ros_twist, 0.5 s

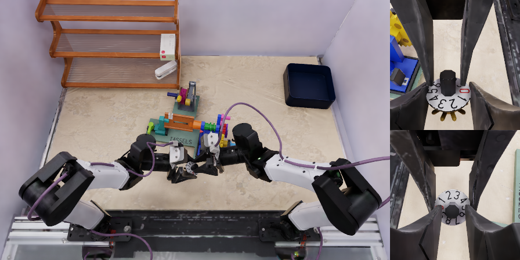R 184 -2 116, -4 95 -30, 100 4 0, 29. L 182 6 92, 4 -97 -24, -100 -4 0, 49. Camera -154 12 966, 48 -1 -88, 0 -100 1

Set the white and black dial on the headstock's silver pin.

right_twist: {linear: {x: 0.000, y: 0.000, z: -0.001}, angular: {x: 0.00, y: 0.00, z: 0.00}}
right_gripper: {position: 0.000}
left_twist: {linear: {x: 0.000, y: 0.000, z: 0.000}, angular: {x: 0.00, y: 0.00, z: 0.00}}
left_gripper: {position: 0.006}
